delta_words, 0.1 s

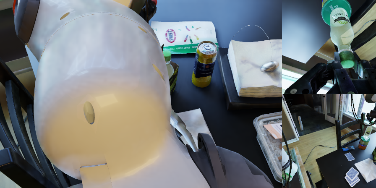R -141 588 586, -37 91 18, -49 -3 -87, 25. Camera 883, 0 80 61, 100 0 0

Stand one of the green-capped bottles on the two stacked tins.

R left 1 up 6 tipaway 1 cw 1 close 25
